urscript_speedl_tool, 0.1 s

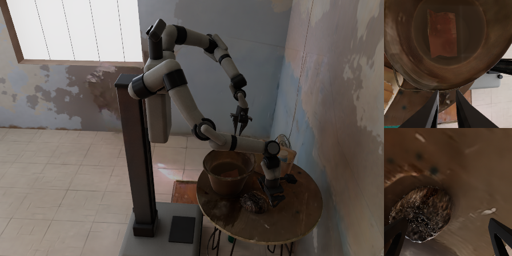R 340 1059 1007, 5 100 5, 26 4 -96, 88. L 219 916 1289, -18 91 -38, -98 -15 10, 19. Base. Camera 1150, 0 56 83, 100 0 0

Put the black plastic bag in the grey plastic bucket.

speedl(in_tool([-0.007, 0.004, 0.006, -0.01, -0.07, 0.38]), a=5) # right
rq_move(1) # right
speedl(in_tool([-0.094, -0.048, -0.070, -0.04, 0.09, -0.12]), a=5) # left
rq_move(197) # left
set_base([0.000, 0.000, 0.00])
